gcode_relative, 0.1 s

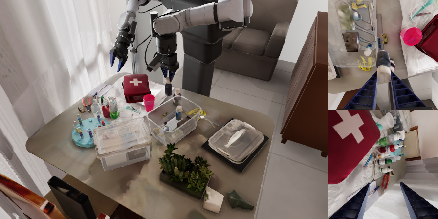R 416 -257 153, 65 55 -53, 59 8 80, 64. L 349 128 230, -1 1 -100, 7 -100 -1, 26. Camera 990 809 818, -52 -57 -64, -74 67 1

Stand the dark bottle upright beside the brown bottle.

T1 G91 G1 X15.2 Y-3.3 Z-5.3 A0.2 B3.4 C-4.8 S47.2
T2 G91 G1 X-6.3 Y-10.7 Z-13.5 A-0.3 B-0.5 C-0.2 S0.0
